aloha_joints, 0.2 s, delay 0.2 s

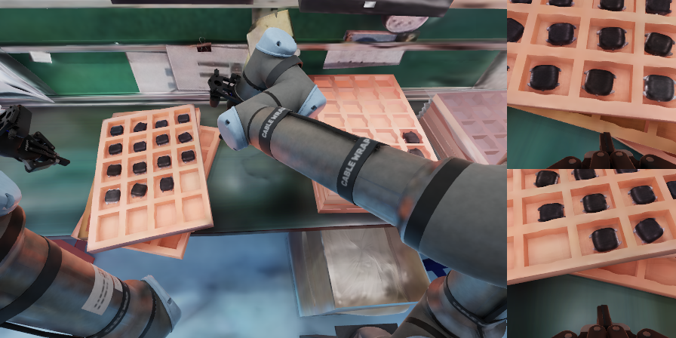R joints -54 -110 -94 -51 111 -53, 562 60 212, -1 44 -90, 100 2 0, 0. L joints -41 -103 -100 -81 67 123, 503 516 181, 14 -43 -89, -95 -32 0, 0. Camera 82 -2 768, 54 -3 -84, -4 -100 2
[-0.721, -1.789, -1.749, -1.417, 1.176, 2.139, 0.00, -0.942, -1.917, -1.633, -0.887, 1.940, -0.917, 0.00]

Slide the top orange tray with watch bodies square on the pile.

[-0.771, -1.942, -1.714, -1.328, 1.201, 2.226, 0.00, -0.936, -2.180, -1.444, -0.889, 1.980, -1.090, 0.00]
